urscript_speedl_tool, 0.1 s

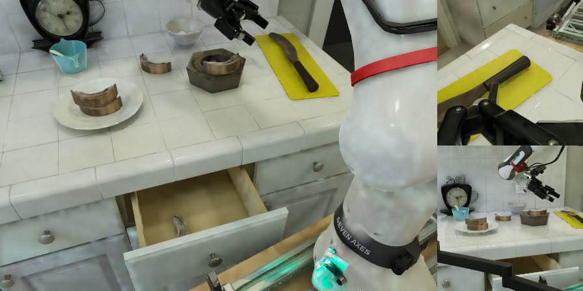R 112 372 811, 82 45 -36, -44 9 -89, 88. Camera 714, 1 69 73, 100 -1 0

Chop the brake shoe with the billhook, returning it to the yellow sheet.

speedl(in_tool([-0.083, -0.152, 0.112, -0.57, -0.81, 0.68]), a=5)
rq_move(0)
